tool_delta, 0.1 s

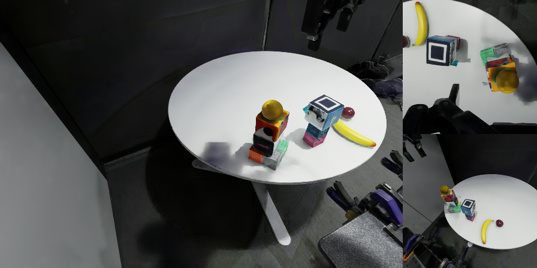R 248 205 452, 12 99 8, -82 15 -55, 84. Camera 660, -6 71 70, 100 9 0

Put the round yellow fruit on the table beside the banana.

R474517527494499494500
